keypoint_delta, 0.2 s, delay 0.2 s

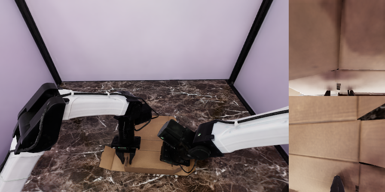R 79 564 290, -30 90 31, 93 34 -10, 0. L -75 563 274, -4 91 -42, 100 1 -6, 20. Camera 580, -1 65 76, 100 1 0

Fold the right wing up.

R498505501500500498500500498 L501448512506504511497505512
